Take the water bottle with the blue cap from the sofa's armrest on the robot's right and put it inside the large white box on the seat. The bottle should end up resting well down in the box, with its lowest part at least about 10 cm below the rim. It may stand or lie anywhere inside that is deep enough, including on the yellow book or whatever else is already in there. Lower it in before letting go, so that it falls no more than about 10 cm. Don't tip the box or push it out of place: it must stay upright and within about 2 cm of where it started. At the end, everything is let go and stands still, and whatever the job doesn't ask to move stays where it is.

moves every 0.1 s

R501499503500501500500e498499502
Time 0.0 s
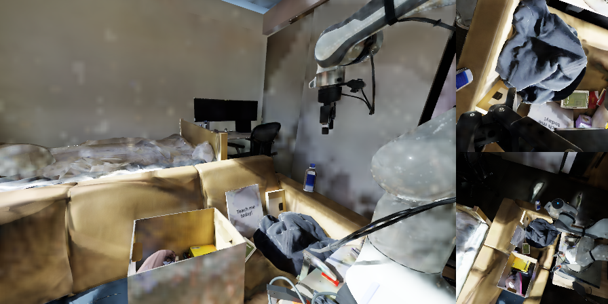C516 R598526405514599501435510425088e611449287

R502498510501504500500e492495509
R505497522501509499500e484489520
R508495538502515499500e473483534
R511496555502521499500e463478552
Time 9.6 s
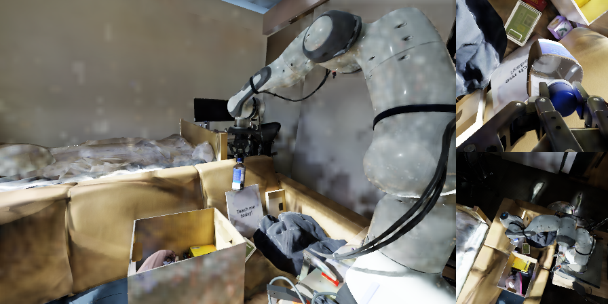C516 R517573456494599485402497522030e573462367

R417507432495502502490e477497487
R418507423494502501490e476497485
R428506423495502501490e479497484
R436506425495503501490e482497485
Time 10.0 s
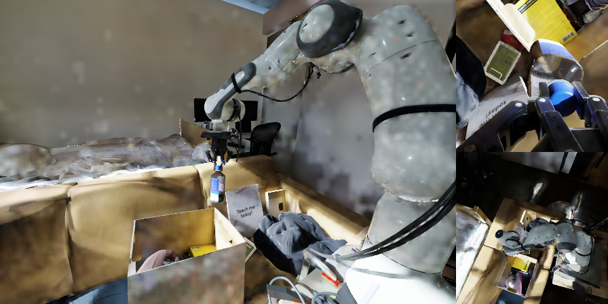C516 R488575432496598480402500522030e564461363

R452504440496502501490e487497488
R473502466497503502490e494498492
R490501488498503503490
R499500500499503503490
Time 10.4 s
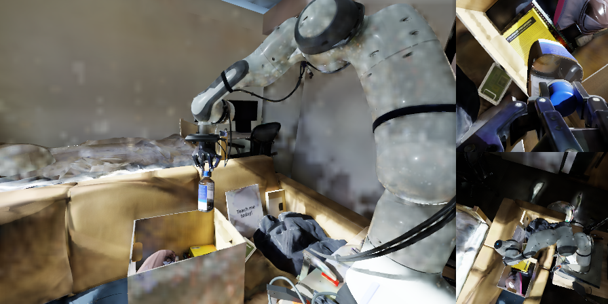C516 R476577417497597477402503522030e560461360

R501500502499503503490
R499499500499502503490
R498499499499502503490
R499499499499501503490
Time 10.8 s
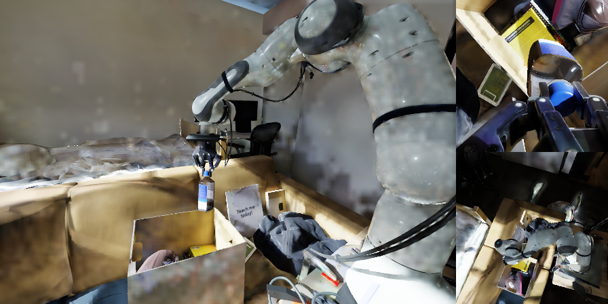C516 R476577417496597476403502524030e560461360

hold
hold
R501498499
R500498498
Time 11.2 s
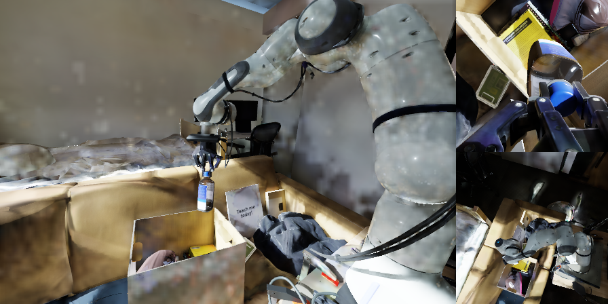C516 R476577417494597476403500525030e560461361

R500497498
R501498498
R501498499
hold
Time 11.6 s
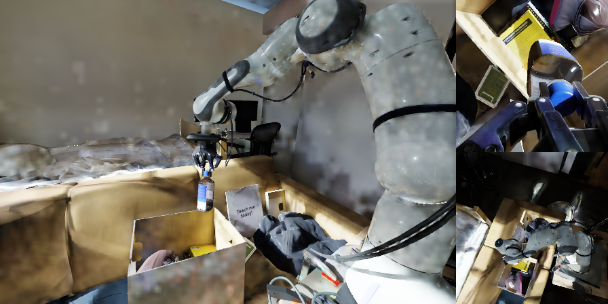C516 R476577417494597476403500523030e560461360

hold
hold
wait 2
R499515501
R499530503
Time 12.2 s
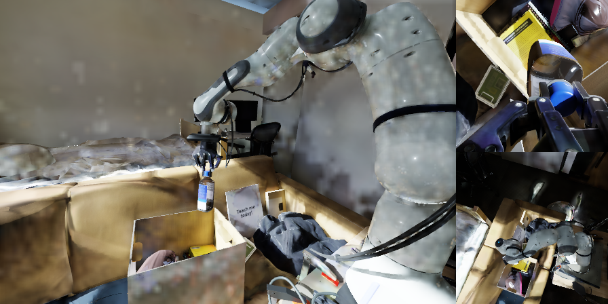C516 R476577417494597476403500523030e560461360

R499544504
R498542505
R498546507
R498548509
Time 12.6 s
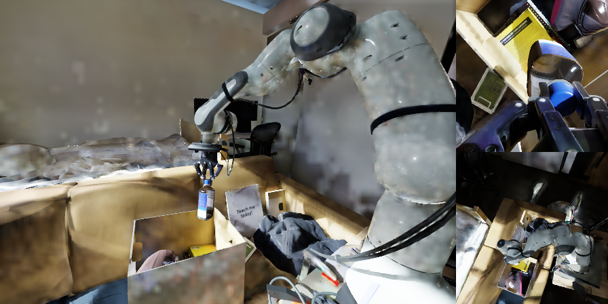C516 R476588416493597475403499524030e559464364

R499552510
R499544510
R499546509502498498490
R498548509502498498490
